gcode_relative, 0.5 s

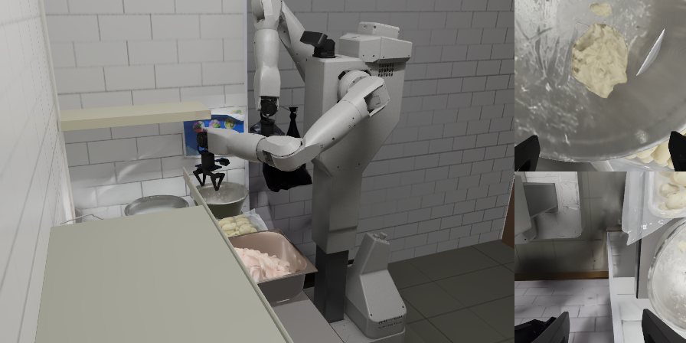R 325 -42 306, -2 1 -100, 100 -4 -2, 49. L 579 -79 186, -1 4 -100, -42 90 5, 89. Camera 1023 1691 913, -33 -88 -34, -94 35 0

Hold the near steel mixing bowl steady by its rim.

T1 G91 G1 X45.3 Y-38.1 Z-77.7 A-0.1 B-0.1 C-0.2 S49.7
